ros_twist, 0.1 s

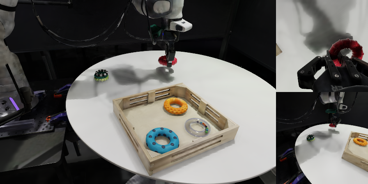R 701 44 53, 3 -1 -100, 17 99 -1, 28. Camera 376 -760 434, 18 82 -54, 98 -20 1

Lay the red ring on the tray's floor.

twist: {linear: {x: -0.001, y: 0.002, z: -0.007}, angular: {x: 0.04, y: 0.03, z: -0.01}}
gripper: {position: 0.000}
